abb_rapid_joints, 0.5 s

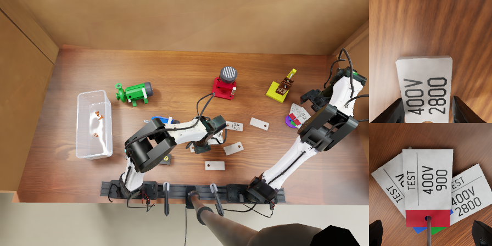R joints -36 136 122 -77 0 20, 368 -521 90, 0 1 -100, -85 -53 -1, 79. L joints -55 115 69 -44 -1 21, 204 -29 14, 0 0 -100, -97 -26 0, 39. Camera -37 23 930, 36 2 -93, 4 -100 -1
T_ROB_R: MoveAbsJ [-36.0,135.7,122.1,-76.8,-0.4,20.1], vmax, fine, tool0;
T_ROB_R: g_MoveTo 78.9;
T_ROB_L: MoveAbsJ [-54.5,114.5,69.1,-44.2,-0.9,21.0], vmax, fine, tool0;
T_ROB_L: g_MoveTo 39.4;

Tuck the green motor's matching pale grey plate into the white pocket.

T_ROB_R: g_MoveTo 79.8;
T_ROB_L: MoveAbsJ [-53.0,106.5,72.2,-54.5,-4.9,22.0], vmax, fine, tool0;
T_ROB_L: g_MoveTo 29.3;
